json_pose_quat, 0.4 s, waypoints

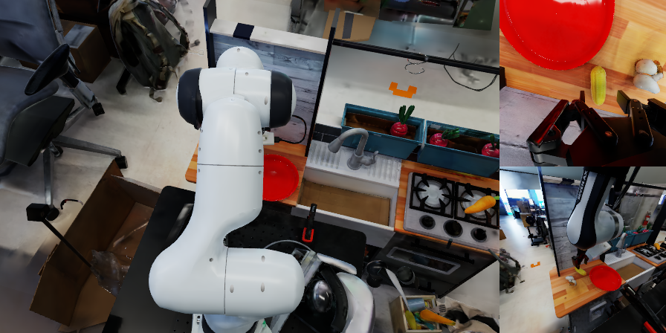R 613 151 69, 14 4 -99, -33 94 -1, 58. Camera -185 -96 1265, 50 15 -85, 29 -96 0
{"arm": {"position": [0.613, 0.151, 0.069], "rotation": [0.071, -0.169, 0.983, 0.009], "gripper": 0.058}}

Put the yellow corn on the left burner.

{"arm": {"position": [0.612, 0.158, 0.073], "rotation": [0.084, -0.188, 0.978, 0.018], "gripper": 0.057}}
